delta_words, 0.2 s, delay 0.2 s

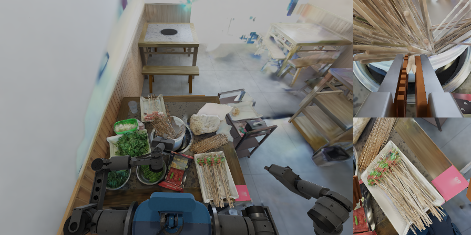R 485 721 250, -1 83 56, 75 37 -54, 68. L -58 907 555, 13 68 72, 98 0 -18, 4. Camera 1147, 1 77 64, 100 -2 0

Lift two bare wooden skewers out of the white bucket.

R right 0 tipaway 0 L left 1 up 12 near 6 close 4
